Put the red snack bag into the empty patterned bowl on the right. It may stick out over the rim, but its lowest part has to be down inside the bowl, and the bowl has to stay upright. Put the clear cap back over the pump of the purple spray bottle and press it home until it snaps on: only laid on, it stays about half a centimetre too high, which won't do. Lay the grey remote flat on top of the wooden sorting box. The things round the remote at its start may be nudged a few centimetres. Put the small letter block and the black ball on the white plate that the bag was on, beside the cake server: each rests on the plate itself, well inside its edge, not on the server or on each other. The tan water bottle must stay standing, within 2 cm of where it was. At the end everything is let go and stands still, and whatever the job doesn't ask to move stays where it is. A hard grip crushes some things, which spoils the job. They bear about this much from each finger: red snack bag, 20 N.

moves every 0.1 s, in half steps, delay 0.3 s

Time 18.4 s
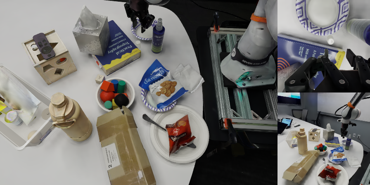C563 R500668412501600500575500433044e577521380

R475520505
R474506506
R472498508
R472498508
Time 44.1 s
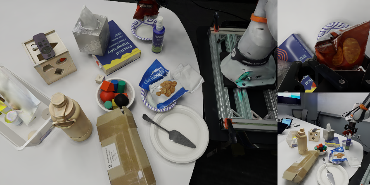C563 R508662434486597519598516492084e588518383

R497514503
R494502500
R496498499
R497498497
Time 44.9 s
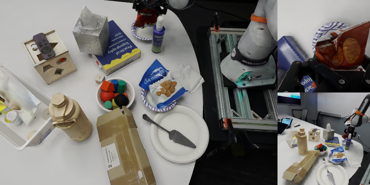C563 R508670435486597519599515492084e578521385

R503498503
R503498503
hold
hold
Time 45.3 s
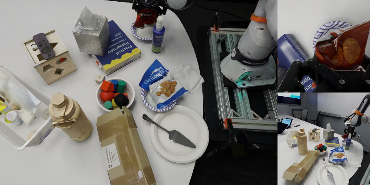C563 R508670435486597518599515493084e578521384

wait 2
R498508499
R498518499
R500538500500502500500
R502554501
R503568503
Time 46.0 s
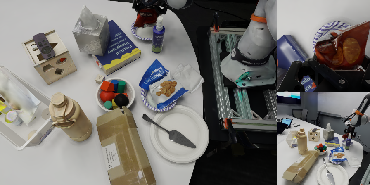C563 R508670435486597518599515493084e577521385

R503572503
R502564504
R498554506
R496542507
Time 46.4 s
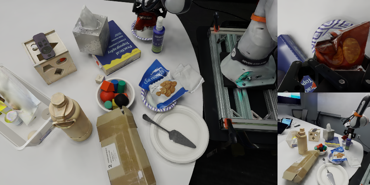C563 R508676434486597518598516492084e572524386

R495534506
R495526506
R496518505
R496514505
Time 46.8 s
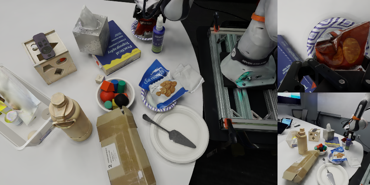C563 R509682435486597518599515492084e566527388

R497512503
R497510503500502500505
R497510503500502500505
R499510502
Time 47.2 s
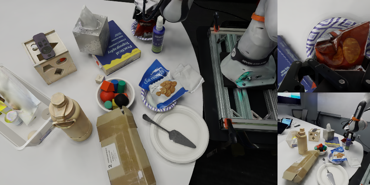C563 R508683435486597518599515492084e564528389

R499508502
R500506500
hold
hold
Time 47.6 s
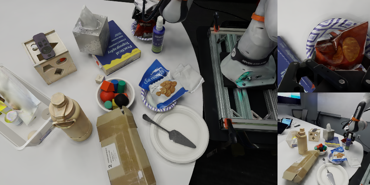C563 R508684435486597518598515492089e563528389

hold
hold
hold
hold
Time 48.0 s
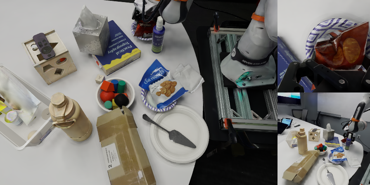C563 R508685435486597518599515492089e563529389

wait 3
R501486498
R504474495
R504454493
R508438491
R513426485
R517418480
R517418478
R518418479
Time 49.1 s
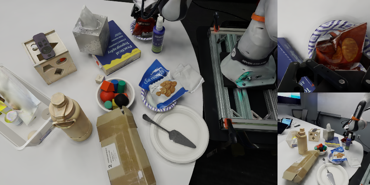C563 R506679436485597519598517491089e567526388

R517420480
R516422485
R505414473498510496500
R497406461497518495500
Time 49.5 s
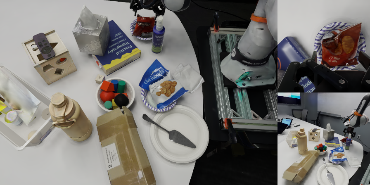C563 R506668436485597519598517491089e577521384

R475400425497536495460
R458396395495548493460
R445408368495562493460
R440422355497572492470
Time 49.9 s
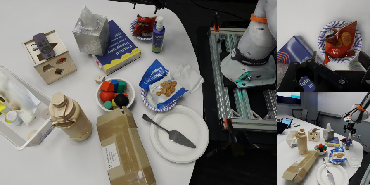C563 R504657432487597518597516482086e589518381

R433442355495582490480
R425458358494588489490
R413474369494592489500
R399490381492594488500
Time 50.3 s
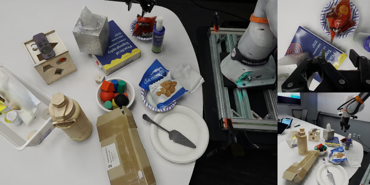C563 R494644410495598518585514450047e593517377

R385508392493594486500
R374520401493594486500
R363538408495592485500
R359552412495592485500
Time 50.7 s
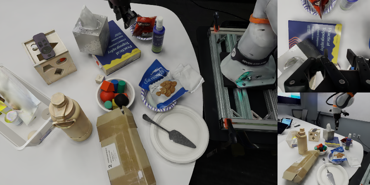C563 R480638389503599512553508416046e584519374

R375582421495584485500
R393606431495578485500
R428636446496570486500
R456654459498564487500
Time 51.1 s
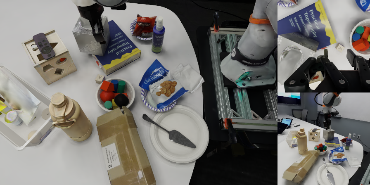C563 R461643374510599503509502400046e564526371

R478646473501548490500
R492630485501534493500
R499594492502520494500
R501564496503512497500
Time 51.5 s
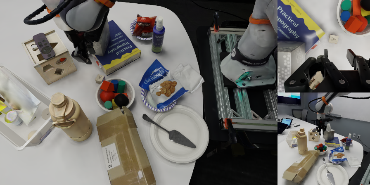C563 R453664367515599495476498403046e548537369

R498532496504506498500
R497514497
R497504497
R497502497
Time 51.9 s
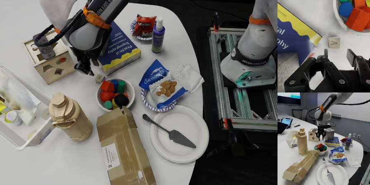C563 R454677366516598493468499405046e542543369

R500504497
R501506498
R503506500
R502504504
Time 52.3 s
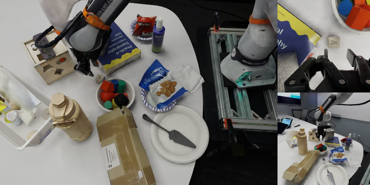C563 R453676366516598493468499405046e541544368

R502504507
R501502508
R500500506
hold
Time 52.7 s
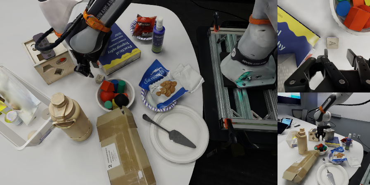C563 R453677365516598494467500405046e541544368

hold
hold
hold
R504508501
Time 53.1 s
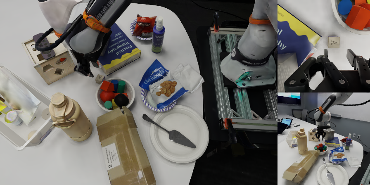C563 R453677365516599494467500405046e541545367

R506518502
R507534501
R508546499
R507554498
R503558497
R501552496
R501546496
